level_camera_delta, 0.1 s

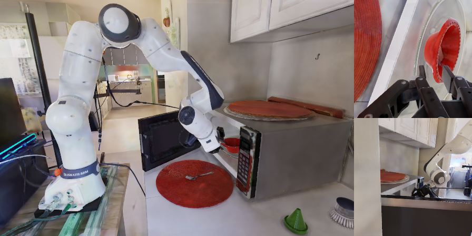R 219 372 797, 54 62 57, 41 -79 46, 29. Camera 526, -1 27 96, 100 2 0

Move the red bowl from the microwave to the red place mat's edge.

R514503504505503497499
